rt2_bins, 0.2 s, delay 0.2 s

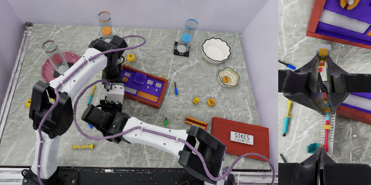R 279 92 73, 78 8 -62, 0 -99 -12, 0. L 358 83 74, 3 -9 -100, 1 -100 9, 13. Camera 11 12 851, 40 -4 -92, 1 -100 5

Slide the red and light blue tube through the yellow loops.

0 120 131 131 130 127 129 255 127 128 128 128 128 129 255
